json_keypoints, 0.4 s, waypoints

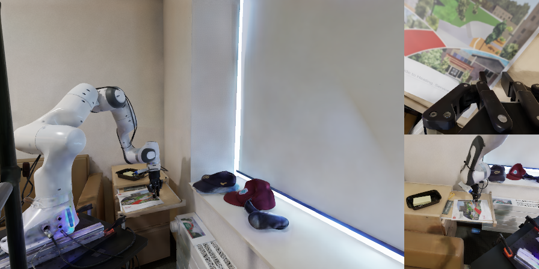R 575 5 -26, -6 -14 -99, 100 -2 -6, 26. Camera -377 -814 531, 88 45 -13, 46 -89 1
{"arm": {"points": [582.3, 22.2, 92.1, 552.0, 5.8, -25.1, 598.3, 4.7, -27.8]}}

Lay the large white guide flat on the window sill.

{"arm": {"points": [538.2, 41.7, 94.1, 505.7, 26.7, -22.8, 552.0, 24.9, -26.2]}}
